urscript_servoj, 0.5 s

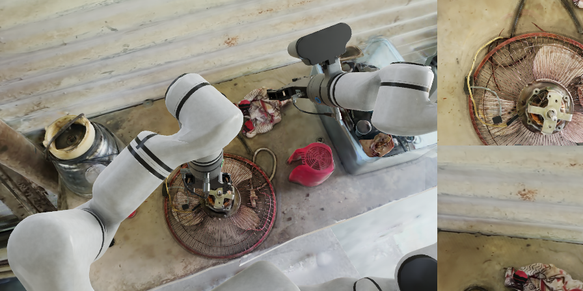R joints 71 15 -147 -116 -88 -49 239, 428 -281 264, 64 0 -77, 0 -100 0, 61. L joints -113 -89 125 54 81 105 -227, 306 -35 209, 2 -1 -100, -42 -91 0, 61. Camera 106 39 864, 39 -19 -90, -44 -90 0
servoj([1.2451, 0.2684, -2.5613, -2.0249, -1.5417, -0.8553, 4.1755]) # right
rq_move(2) # right
servoj([-1.9802, -1.5541, 2.1828, 0.9486, 1.4168, 1.8308, -3.9604]) # left
rq_move(2) # left

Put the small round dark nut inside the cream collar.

rq_move(0) # right
servoj([-1.9791, -1.5446, 2.1783, 0.9580, 1.4098, 1.8371, -3.9641]) # left
